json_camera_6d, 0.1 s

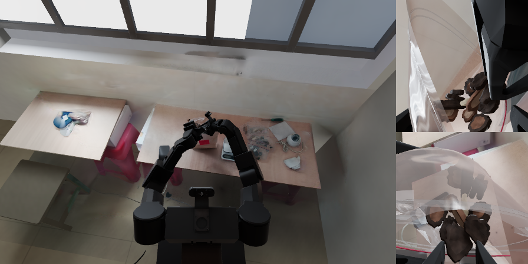R 20 -26 1326, -81 4 58, 45 -61 66, 25. L -17 -31 1292, 17 -47 87, 46 82 35, 79. Camera 1367, -1 -55 -84
{"right": {"position": [0.020, -0.026, 1.326], "rotation": [-0.380, -0.791, -0.478, 0.445, -0.610, 0.655], "gripper": 0.025}, "left": {"position": [-0.017, -0.031, 1.292], "rotation": [0.871, -0.336, -0.357, 0.458, 0.817, 0.350], "gripper": 0.079}}

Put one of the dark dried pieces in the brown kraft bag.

{"right": {"position": [0.012, -0.027, 1.329], "rotation": [-0.386, -0.788, -0.479, 0.437, -0.614, 0.657], "gripper": 0.026}, "left": {"position": [-0.017, -0.031, 1.292], "rotation": [0.871, -0.336, -0.359, 0.459, 0.817, 0.349], "gripper": 0.042}}
